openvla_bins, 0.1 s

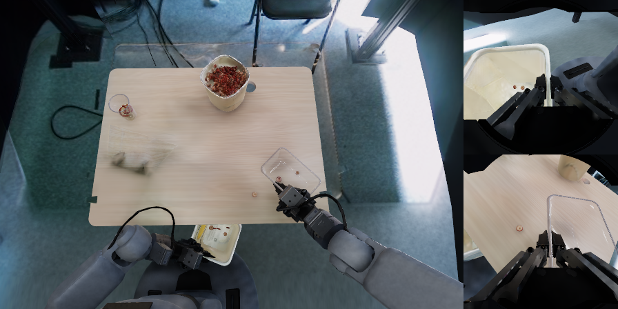R 142 97 764, -41 -40 82, 69 -73 -1, 8. L -67 362 836, 73 40 55, -35 91 -21, 9. Camera 818, 0 -28 -96

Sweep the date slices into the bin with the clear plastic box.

137 122 130 128 131 139 2 128 128 128 128 128 128 0
